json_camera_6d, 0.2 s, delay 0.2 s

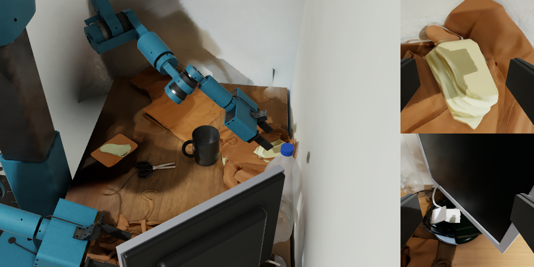R -165 246 998, 93 33 17, -11 69 -71, 72. L 197 11 1416, 71 58 39, -11 64 -76, 68. Camera 1105, 0 -73 -68
{"right": {"position": [-0.165, 0.246, 0.998], "rotation": [0.356, -0.643, -0.678, -0.111, 0.691, -0.714], "gripper": 0.072}, "left": {"position": [0.197, 0.011, 1.416], "rotation": [0.692, -0.500, -0.521, -0.110, 0.641, -0.760], "gripper": 0.068}}

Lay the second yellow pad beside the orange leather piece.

{"right": {"position": [-0.165, 0.246, 0.998], "rotation": [0.356, -0.644, -0.678, -0.111, 0.691, -0.714], "gripper": 0.072}, "left": {"position": [0.198, 0.011, 1.416], "rotation": [0.687, -0.501, -0.526, -0.111, 0.643, -0.758], "gripper": 0.069}}
